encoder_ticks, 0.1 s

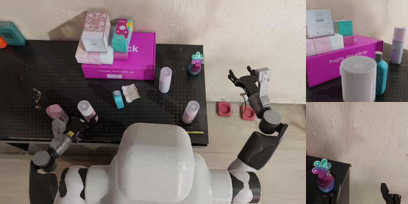R joints -5 11 35 -125 -2 46 49, 465 -341 220, 93 21 -29, 22 -97 2, 70. L joints 51 20 -30 -116 -27 -5 -46, 305 297 84, 83 -49 -25, -51 -86 0, 48. Camera -32 26 1107, 37 -1 -93, 2 -100 2
1987,2170,2443,629,2020,2571,2607,70,2632,2276,1701,730,1742,1990,1520,48

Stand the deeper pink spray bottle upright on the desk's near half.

1987,2170,2443,629,2020,2571,2607,70,2620,2279,1712,753,1747,1972,1516,38
